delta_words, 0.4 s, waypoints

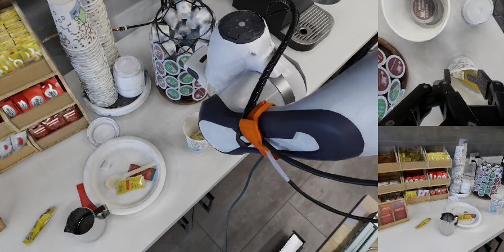R 71 654 361, -1 99 11, 7 11 -99, 40. Camera 805, 0 89 45, 100 0 0

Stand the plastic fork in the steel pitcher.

R right 3 down 4 away 2 tipaway 1 cw 1 close 1
